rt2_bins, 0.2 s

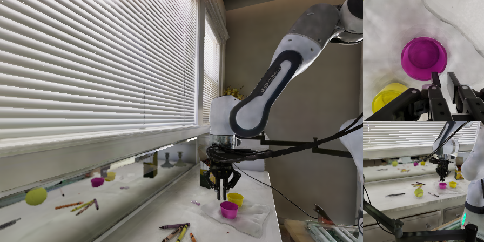R 402 -109 61, -1 0 -100, 98 20 -1, 16. Camera 425 517 330, 19 -98 -2, -98 -19 1

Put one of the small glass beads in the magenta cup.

0 123 132 129 128 128 128 255
